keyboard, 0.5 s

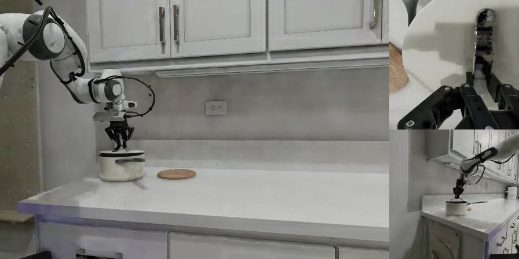R -338 126 1155, 5 97 23, -98 0 19, 22. Camera 276, 0 5 100, 100 1 0

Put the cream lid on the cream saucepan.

> f5 x21
